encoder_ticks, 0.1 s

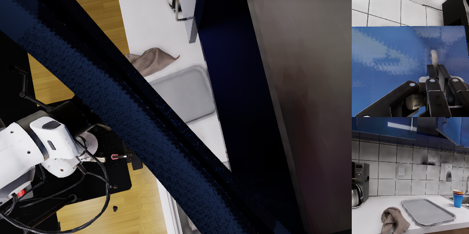R joints 34 -57 -15 -129 -6 126 -11, 395 85 841, 69 38 -62, -48 88 -1, 8. Camera 515 -38 1362, 2 6 -100, 97 -23 0
2432,1400,1876,576,1978,3478,1923,8

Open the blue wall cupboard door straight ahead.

2425,1319,1857,571,1981,3395,1885,0
